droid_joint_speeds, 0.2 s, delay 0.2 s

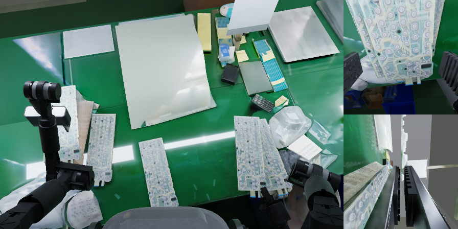R joints -56 70 -71 -92 -68 127 46, 258 -415 143, 94 35 5, -3 -5 100, 5. L joints -124 -98 97 -108 6 145 -4, 487 434 324, -4 2 -100, -2 -100 -2, 80. Camera -20 -5 1454, 44 -2 -90, -3 -100 1

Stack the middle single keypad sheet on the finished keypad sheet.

[0.12, -0.43, -0.28, 0.53, -0.20, -0.39, 0.75, 1.00, 0.00, 0.00, 0.00, 0.00, 0.00, 0.00, 0.00, 0.00]
